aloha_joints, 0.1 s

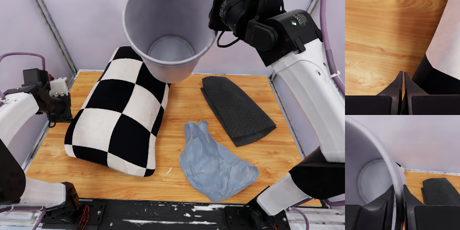R joints 35 90 119 -36 24 7, 394 -120 495, 98 17 -11, 16 -98 -8, 11. L joints 17 77 57 -37 6 6, 305 382 128, 54 5 -84, 14 -99 3, 0. Camera -124 -25 712, 62 1 -78, 3 -100 1
[0.295, 1.350, 0.991, -0.644, 0.104, 0.112, 0.00, 0.602, 1.564, 2.076, -0.624, 0.426, 0.121, 0.12]

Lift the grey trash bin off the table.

[0.199, 1.238, 0.918, -0.674, 0.017, -0.034, 0.00, 0.602, 1.564, 2.076, -0.624, 0.426, 0.121, 0.00]
